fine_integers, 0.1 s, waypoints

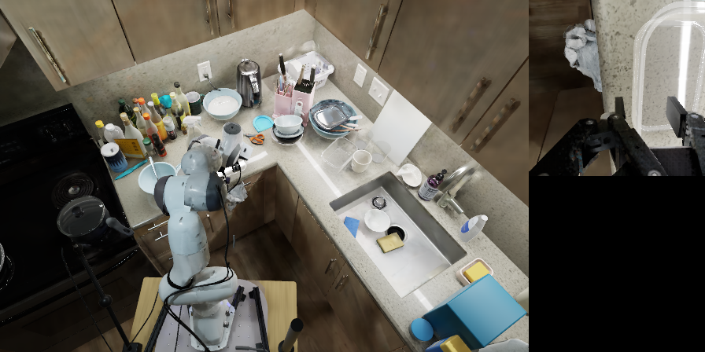R 644 -58 249, 15 8 -99, 89 43 17, 44. Camera -315 -212 1604, 55 0 -83, 1 -100 1
64392,-5819,24855,16164,25847,2253,4424

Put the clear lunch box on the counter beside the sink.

65455,-5742,21996,16008,25886,2283,4413
